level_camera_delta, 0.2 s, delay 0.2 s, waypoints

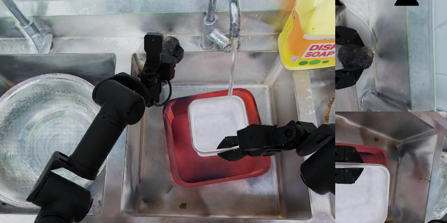R 106 860 197, -58 81 0, -9 -7 99, 10. L -50 833 536, 13 58 80, 99 0 -16, 43. Camera 1100, -6 93 35, 100 7 0

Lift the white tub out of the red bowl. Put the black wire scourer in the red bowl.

R505445505501501500490 L500500501500500500457
